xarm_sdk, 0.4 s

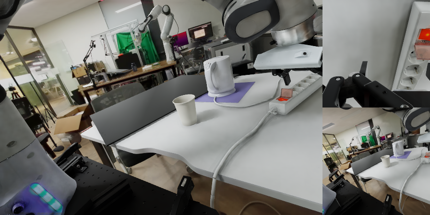R 608 -456 80, 36 -17 -92, 40 91 -1, 88. Camera 1 -415 307, 70 63 -34, 56 -78 -29
arm.set_servo_cartesian([607.6, -456.2, 80.2, -179.4, 23.2, 156.4])
arm.set_gripper_position(847)

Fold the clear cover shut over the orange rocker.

arm.set_servo_cartesian([629.0, -463.1, 77.7, -180.1, 22.0, 155.1])
arm.set_gripper_position(850)
